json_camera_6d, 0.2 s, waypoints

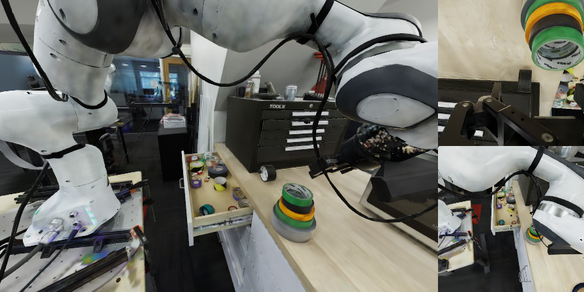R 309 79 427, 0 51 86, -99 14 -9, 83. Camera 457, 3 -93 -36
{"arm": {"position": [0.309, 0.079, 0.427], "rotation": [0.160, 0.848, -0.505, -0.987, 0.135, -0.086], "gripper": 0.083}}

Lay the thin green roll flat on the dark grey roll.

{"done": true}
